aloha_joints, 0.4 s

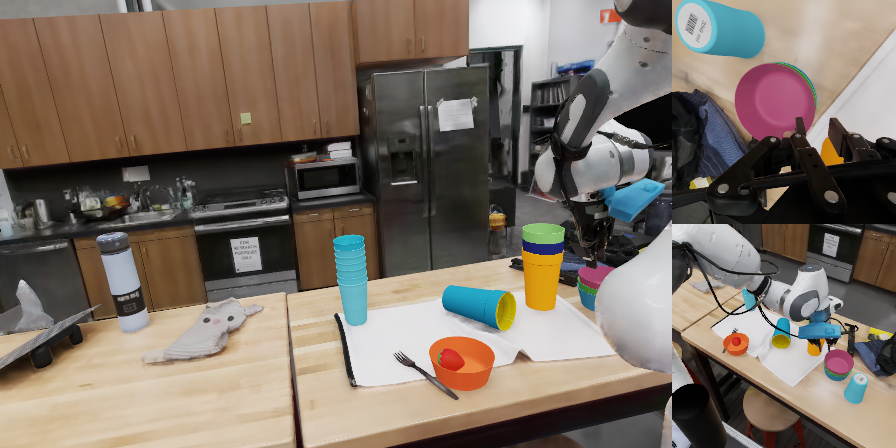R joints -24 -2 -9 -137 -17 146 -35, 435 -315 138, 7 -25 -97, -25 93 -26, 31. Camera -207 435 494, 94 -23 -25, -27 -96 -10
[-0.421, -0.036, -0.162, -2.393, -0.301, 2.548, -0.614, 0.35]

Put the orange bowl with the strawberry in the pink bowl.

[-0.403, -0.086, -0.159, -2.455, -0.276, 2.537, -0.627, 0.36]
